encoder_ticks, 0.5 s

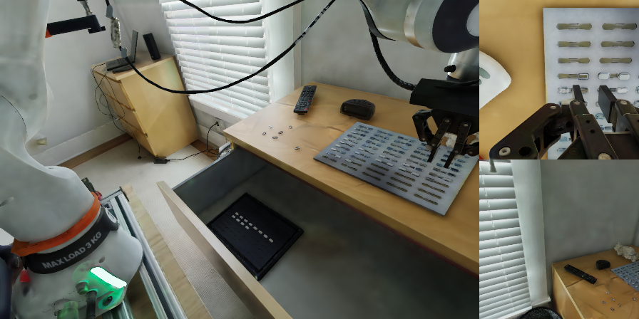R joints -24 39 -3 -90 3 130 -33, 624 -319 64, 1 1 -100, -6 100 1, 23. Camera 121 -403 407, 40 69 -60, 79 -60 -16
1771,2494,2010,1019,2086,3529,1668,23

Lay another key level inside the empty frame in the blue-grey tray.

1772,2485,2007,1012,2083,3522,1669,23
